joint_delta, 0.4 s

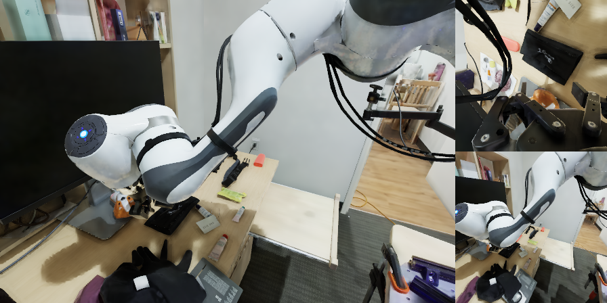R joints -20 55 44 -92 -87 114 34, 712 67 130, 30 -52 -80, -41 69 -60, 77. Camera 267 386 550, 48 -74 -46, -82 -57 5

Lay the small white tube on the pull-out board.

R489485502468496521505499
